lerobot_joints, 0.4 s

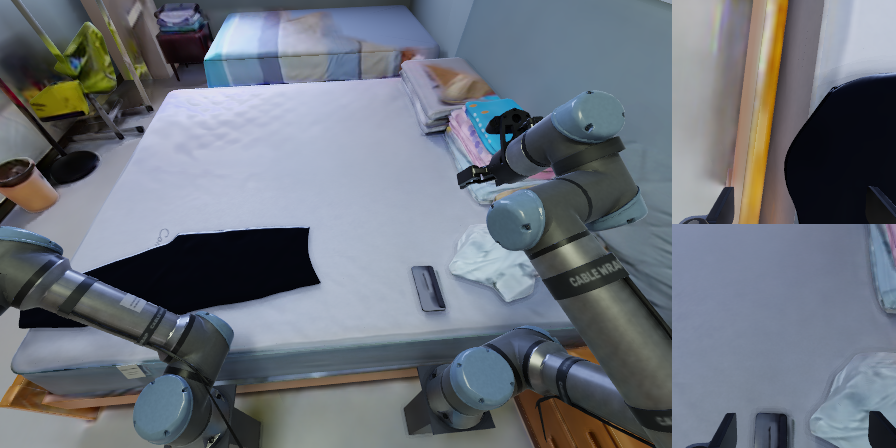R joints -73 -53 -111 -77 82 15, 375 -405 427, 50 1 -86, 1 -100 -1, 87. L joints -17 -139 -55 -90 84 66, 373 994 63, 3 -26 -96, 12 -96 26, 87. Camera -130 -20 914, 64 -4 -76, -8 -100 -2
{"right_j1.pos": -72.6, "right_j2.pos": -52.7, "right_j3.pos": -111.2, "right_j4.pos": -76.8, "right_j5.pos": 81.6, "right_j6.pos": 14.7, "right_grip.pos": 99, "left_j1.pos": -17.2, "left_j2.pos": -139.2, "left_j3.pos": -54.7, "left_j4.pos": -90.1, "left_j5.pos": 84.1, "left_j6.pos": 65.9, "left_grip.pos": 100}

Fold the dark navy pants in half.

{"right_j1.pos": -72.6, "right_j2.pos": -52.7, "right_j3.pos": -111.2, "right_j4.pos": -76.8, "right_j5.pos": 81.6, "right_j6.pos": 14.7, "right_grip.pos": 99, "left_j1.pos": -17.6, "left_j2.pos": -139.0, "left_j3.pos": -57.3, "left_j4.pos": -87.6, "left_j5.pos": 83.9, "left_j6.pos": 65.5, "left_grip.pos": 58}
